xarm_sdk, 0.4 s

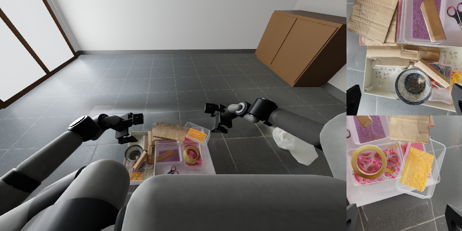R 466 -134 532, 25 40 -88, 96 -17 20, 89. L 420 255 519, 27 -39 -88, -96 -17 -22, 89. Base. Camera 64 59 1004, 69 1 -72, 1 -100 -1
right.set_servo_cartesian([465.6, -134.1, 532.0, 167.3, -25.6, 85.3])
right.set_gripper_position(841)
left.set_servo_cartesian([419.8, 254.6, 518.5, -166.1, -25.0, -86.2])
left.set_gripper_position(844)
base.move(0.0, 0.0, 0.0)

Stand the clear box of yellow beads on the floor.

right.set_servo_cartesian([466.0, -133.7, 512.3, 167.4, -25.8, 85.3])
left.set_servo_cartesian([422.2, 255.5, 504.4, -165.6, -25.3, -86.3])
base.move(-0.1, 0.0, 0.0)
